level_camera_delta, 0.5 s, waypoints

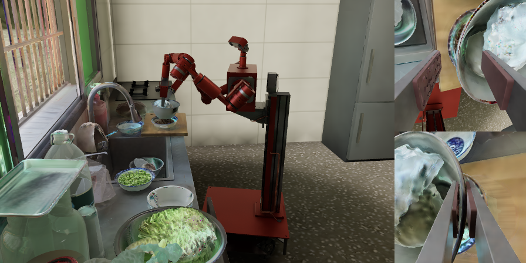R -219 603 2231, -61 73 -33, -10 33 94, 6. L -208 559 2050, -13 93 35, -2 -35 93, 40. Base. Head 31 46. Camera 784, 0 34 94, 100 0 0

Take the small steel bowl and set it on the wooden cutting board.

R500500500500500500494 L502479493500500500499 B500500500 E500499
